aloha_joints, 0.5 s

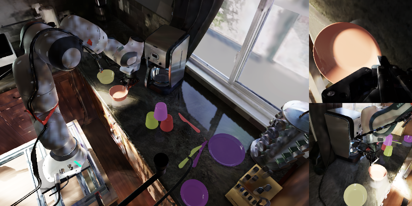R joints 1 10 19 -127 6 125 121, 451 191 62, -24 7 -97, 94 -25 -25, 2. Camera 107 -614 915, 37 54 -76, 82 -57 0
[0.021, 0.175, 0.324, -2.219, 0.099, 2.190, 2.104, 0.02]

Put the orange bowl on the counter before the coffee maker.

[0.026, 0.166, 0.320, -2.243, 0.055, 2.227, 2.128, 0.00]
